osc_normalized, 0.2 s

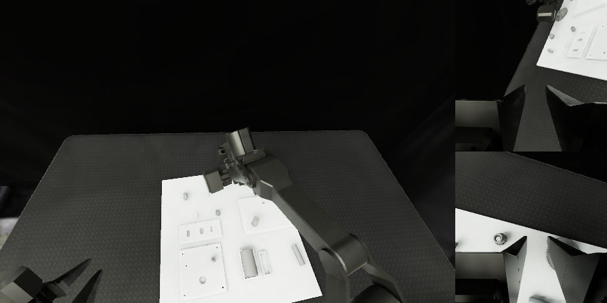R 576 -22 62, 56 21 -80, 37 -93 1, 27. L 303 247 187, 87 -20 -45, -49 -42 -76, 27. Camera 232 25 602, 61 -6 -79, -7 -100 3

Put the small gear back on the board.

[-0.072, 0.282, -0.008, 0.028, -0.045, 0.111, 0.36, 0.000, 0.000, 0.000, 0.000, 0.000, 0.000, 0.38]
